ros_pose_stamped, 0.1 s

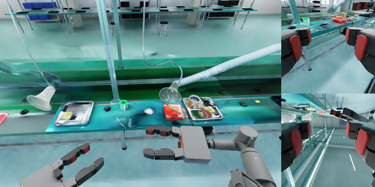R 513 -31 160, 10 99 -8, -99 10 1, 106. L 477 252 91, 73 -65 -21, -66 -75 0, 106. Base. Camera 134 -1 789, 77 0 -63, 0 -100 -1
right_pose: {position: {x: 0.5126, y: -0.0310, z: 0.1603}, orientation: {x: -0.490, y: 0.546, z: 0.457, w: 0.502}}
right_gripper: {position: 0.1060}
left_pose: {position: {x: 0.4772, y: 0.2523, z: 0.0908}, orientation: {x: 0.728, y: -0.273, z: 0.588, w: 0.223}}
left_gripper: {position: 0.1060}
base: {forward: 0.0000, left: 0.0000, turn_left: 0.000}

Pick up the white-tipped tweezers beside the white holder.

right_pose: {position: {x: 0.5126, y: -0.0312, z: 0.1601}, orientation: {x: -0.490, y: 0.546, z: 0.457, w: 0.502}}
left_pose: {position: {x: 0.4772, y: 0.2523, z: 0.0908}, orientation: {x: 0.728, y: -0.274, z: 0.587, w: 0.223}}
base: {forward: 0.0092, left: -0.0026, turn_left: -0.013}
